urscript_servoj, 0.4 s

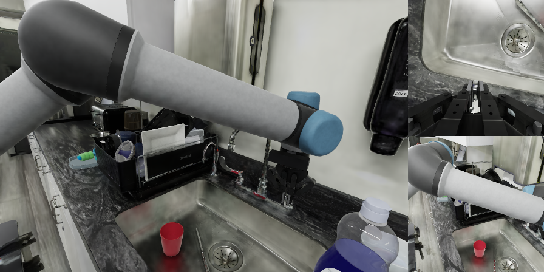R joints -208 -38 55 -108 -90 141, 779 -269 99, 1 -1 -100, -19 98 -1, 8. Camera 244 -462 434, 67 69 -29, 72 -69 4
servoj([-3.6369, -0.6546, 0.9610, -1.8814, -1.5729, 2.4544])
rq_move(232)

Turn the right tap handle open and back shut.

servoj([-3.6092, -0.6765, 1.0105, -1.9024, -1.5729, 2.7684])
rq_move(255)
